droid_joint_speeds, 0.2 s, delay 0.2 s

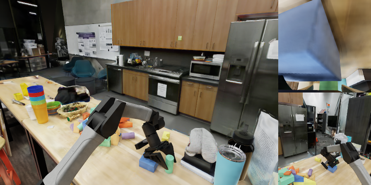R joints -18 141 114 -66 37 -88, 396 -273 48, -22 -56 -80, 94 -34 -2, 58. Camera -136 -382 556, 85 42 -33, 45 -89 1

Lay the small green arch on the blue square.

[0.04, -0.15, 0.07, -0.22, -0.03, 0.04, 0.07]
